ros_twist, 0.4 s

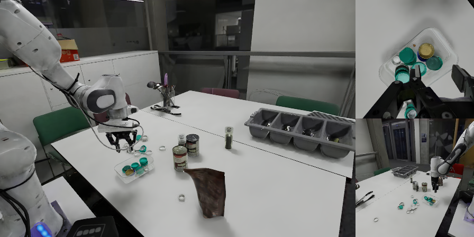R 382 31 156, -2 0 -100, -72 70 1, 50. Camera 29 -668 628, 65 64 -41, 68 -73 -6

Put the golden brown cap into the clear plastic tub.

finished: true
